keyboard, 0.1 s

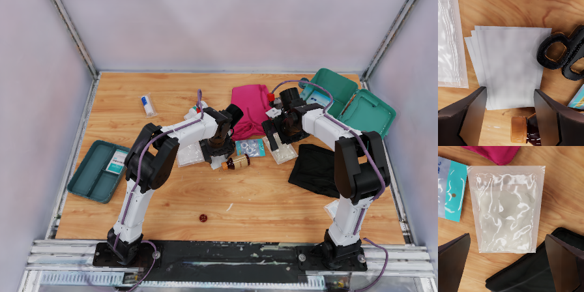R 218 927 548, -14 93 34, 92 -1 39, 86. L -15 963 511, -8 97 24, 94 0 33, 54. Camera 979, -1 87 50, 100 1 0

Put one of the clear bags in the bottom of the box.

R> l1 L> a1 x40
